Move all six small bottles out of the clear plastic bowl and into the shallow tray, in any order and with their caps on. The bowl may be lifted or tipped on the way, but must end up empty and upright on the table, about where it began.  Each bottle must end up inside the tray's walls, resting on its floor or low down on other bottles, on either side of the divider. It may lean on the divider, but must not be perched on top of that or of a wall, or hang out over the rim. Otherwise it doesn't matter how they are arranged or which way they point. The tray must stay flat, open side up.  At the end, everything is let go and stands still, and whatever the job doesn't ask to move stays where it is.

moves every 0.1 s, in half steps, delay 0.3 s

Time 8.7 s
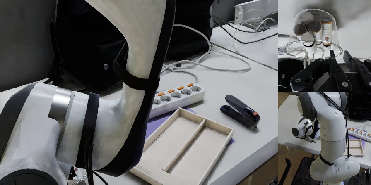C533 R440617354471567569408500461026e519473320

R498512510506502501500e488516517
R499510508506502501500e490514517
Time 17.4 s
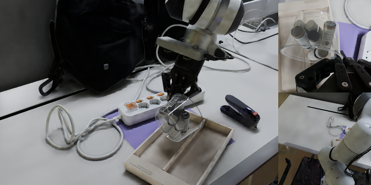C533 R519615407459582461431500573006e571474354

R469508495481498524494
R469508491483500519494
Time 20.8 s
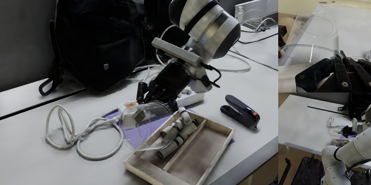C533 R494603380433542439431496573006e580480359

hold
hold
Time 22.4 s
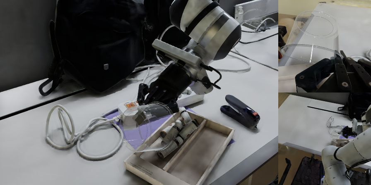C533 R494603380432542439432497573006e580480360

R467506481533492455494
R467506475537490451494
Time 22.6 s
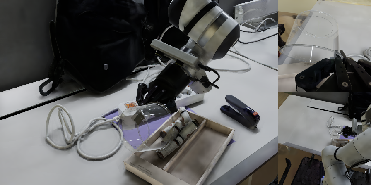C533 R492605381433546442433496574006e579479359

R470510474540490450494
R472512474540490450494
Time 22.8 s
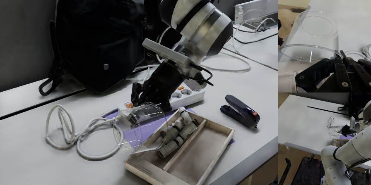C533 R488606382438555445432496573006e574476357

R471504476539492452494
R469494480541492452494
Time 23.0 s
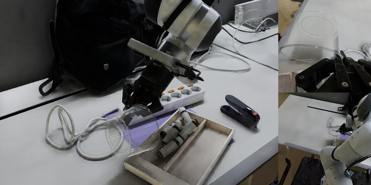C533 R484607381445566449430498572006e568473353

R467484481540492454494
R466476483542494455494
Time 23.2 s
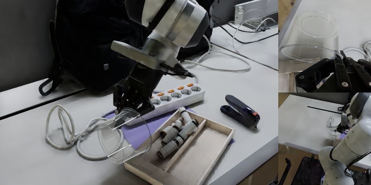C533 R480608379454576454429499570006e563470349

R465474485542494455494
R464474486544494456494
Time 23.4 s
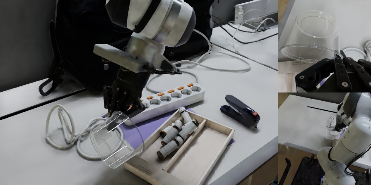C533 R475608378463584461428500569006e557468345

R464476488543494458494
R458476492542496459494
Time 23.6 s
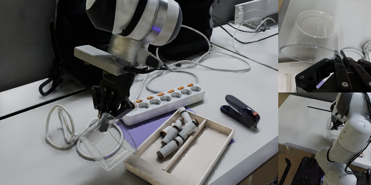C533 R471607376473591468427502568006e552466340

R456478496541496461494
R455480498541496461494
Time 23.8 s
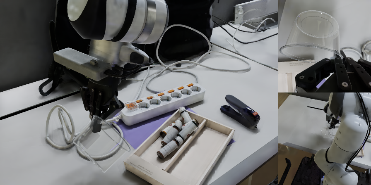C533 R468606374484596478426503567006e548464336

R458484497540496459494
R457490498540496459494
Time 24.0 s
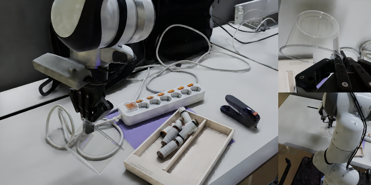C533 R464605373493599488425503566006e544464333

R454502500540496459494
R453516503539496460494
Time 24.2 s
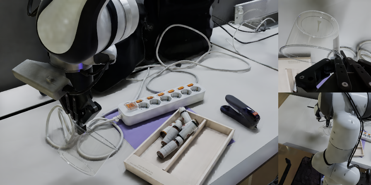C533 R460604372503600498425504566006e540465330

R454530506541496461494
R454538506541496461494
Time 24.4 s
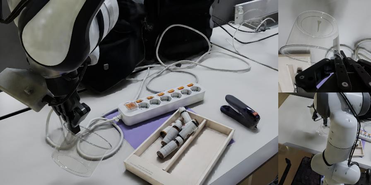C533 R457603370513599508424504565006e536466329

R457546507541496461494
R457550507544496460494
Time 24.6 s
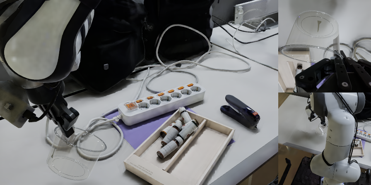C533 R454604369522596518424505565006e530469328

R461550509543496462494
R465546511539496467494
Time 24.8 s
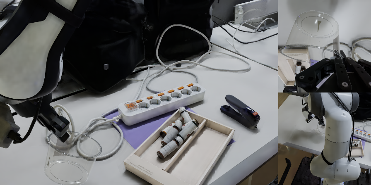C533 R452607368530591527424506564006e523473328

R470538513534496473494
R477528518528498477494
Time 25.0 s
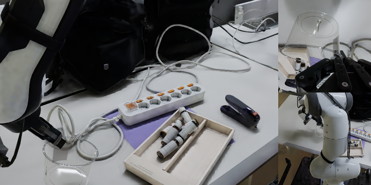C533 R450611367538585536424507564006e516479327

R482520521523498482494
R485512520520498485494
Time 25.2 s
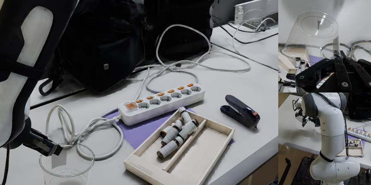C533 R448615366544579543424507564006e510485326

R486508518519498487494
R489508515516498489494
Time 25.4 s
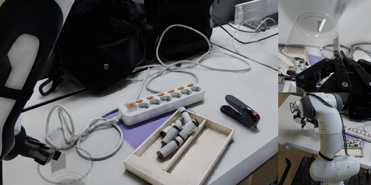C533 R447618366547575547424508564006e506489325

R490508513512498492494
R493508512509496495494
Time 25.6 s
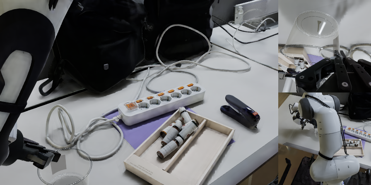C533 R447619366549572549424508565006e504492324

R493506512506498496494
R494504513505498498494
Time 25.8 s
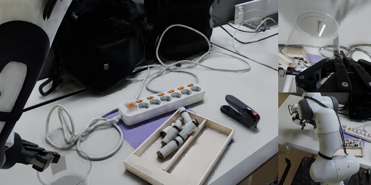C533 R446620366550570550424508565006e503494324

R494504513505498498494
R494504513505498498494
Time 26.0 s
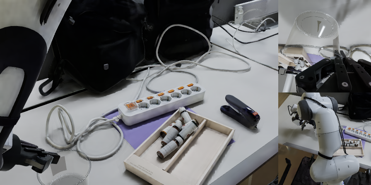C533 R446620366551570551424508565006e502495324

R494504513505498498494
R495504511505496498494
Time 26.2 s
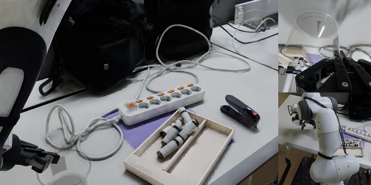C533 R446620367551570551424508565006e502495324

R494504508505498498494
R496504505
R497502503
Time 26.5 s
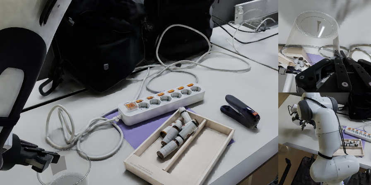C533 R446620367551569552424507565006e502495324

hold
hold
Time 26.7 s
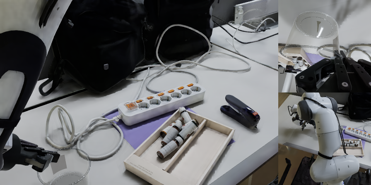C533 R446620368551568553424507564006e501496324

hold
hold
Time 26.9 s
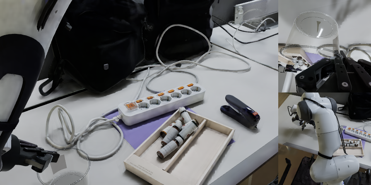C533 R445620368551568553424507564006e501496324

R501500498500500500520
R501500498500500500520
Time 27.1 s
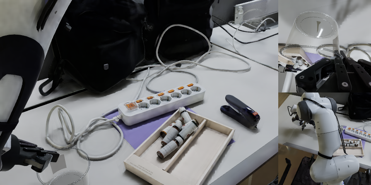C533 R445621368551568553424507564006e501496323

R501498498500500500519
R498494499500498500510
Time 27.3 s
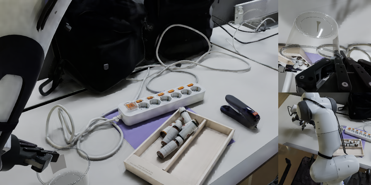C533 R445621368551568553424507564007e501497324

R495478498
R493466495
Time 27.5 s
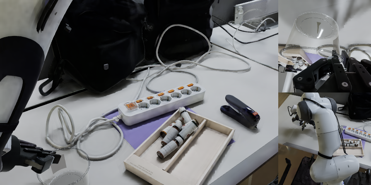C533 R446621368551567553424507565025e501497324

R491430490
R492398483
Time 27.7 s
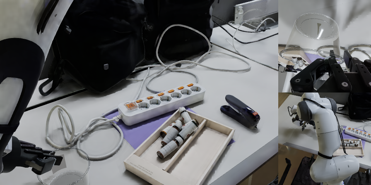C533 R445621368551567553424507564026e501497324

R492358479496498498540
R496334474495500496540
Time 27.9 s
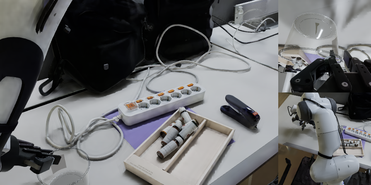C533 R444620368550568554424506564026e501496323

R501330472495500496540
R508336473493500495540
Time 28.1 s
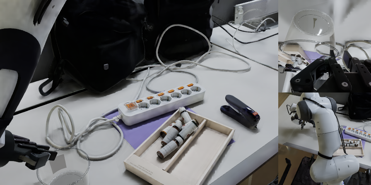C533 R442613368549568555423504564029e502493322

R514372478493500495540
R519406482493500495532
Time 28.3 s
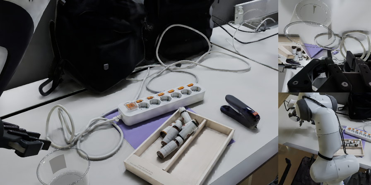C533 R440601367549567555423503564046e505488321

R522446486493500495524
R524472486492500492515
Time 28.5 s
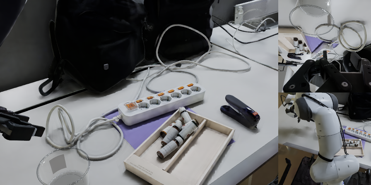C533 R439590366549568555423503564064e508484319

R525486487492500492506
R525490487492500492500
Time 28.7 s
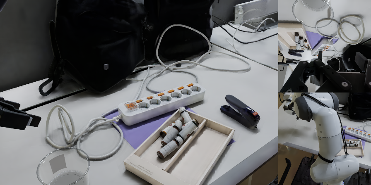C533 R438585365548568555423503564081e509482318

R523490488493502495500
R523490488493502495500
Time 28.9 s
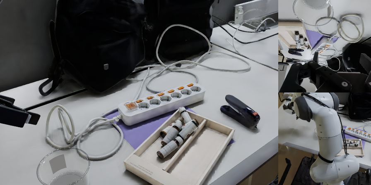C533 R438585365549568555423503564088e510481318

R519490491493500495500
R516488494
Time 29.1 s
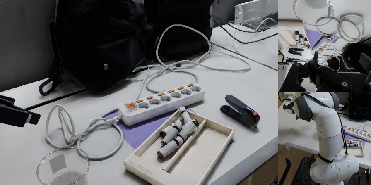C533 R439585365549568555423504564087e510481318

R511490496
R507494499
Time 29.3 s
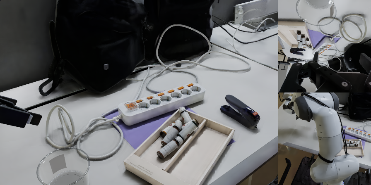C533 R440584364550568554424506564087e510481318

R503498499
hold
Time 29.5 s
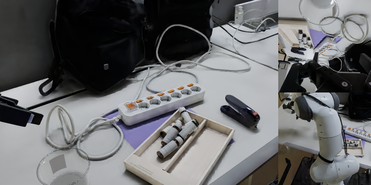C533 R441584364551568553423507564087e511480318

hold
R497504501
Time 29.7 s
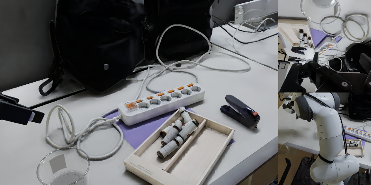C533 R442583364551568553423508564087e511480318

R497502501
R495502502
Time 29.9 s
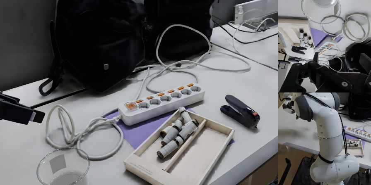C533 R442583364551568553423508564087e511480318

R495502502
R495502502
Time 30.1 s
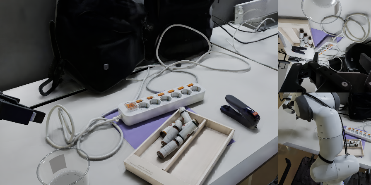C533 R442583364551568553423508564087e511480318

R495502502
R495502502
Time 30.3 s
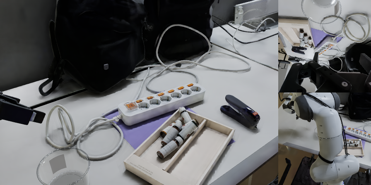C533 R442583364551568553423508564087e511480318

R495502502
R495502502
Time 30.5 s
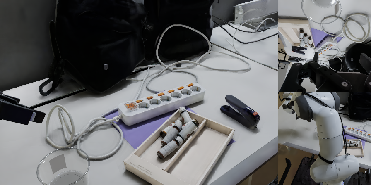C533 R442583364551568553423508564087e511480318

R495502502
R495502502
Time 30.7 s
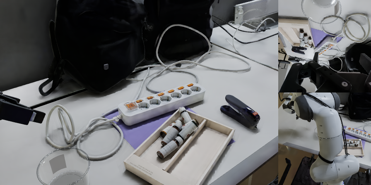C533 R442583364551568553423508564087e511480318

R496502500
R496502500
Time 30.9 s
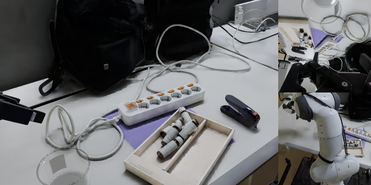C533 R442583364551568553423508564087e511480318

R497502501
hold
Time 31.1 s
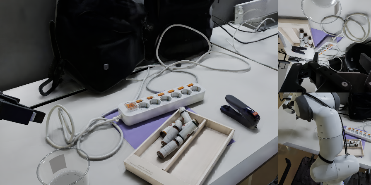C533 R442583364551568553423508564087e511480318

done
